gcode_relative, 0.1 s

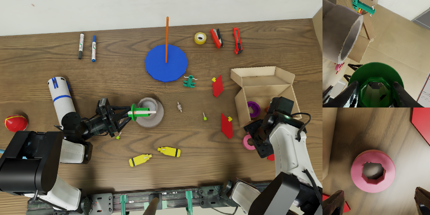R 178 -377 64, 2 -14 -99, -95 -31 3, 68. L 296 76 133, 39 -92 -8, 41 9 91, 30. Camera 54 -25 835, 34 -2 -94, -7 -100 0

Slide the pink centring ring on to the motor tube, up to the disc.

T1 G91 G1 X-1.3 Y0.1 Z-8.3 A1.2 B0.3 C-0.3 S68.1
T2 G91 G1 X0.0 Y0.0 Z0.0 A0.0 B0.0 C0.0 S0.0
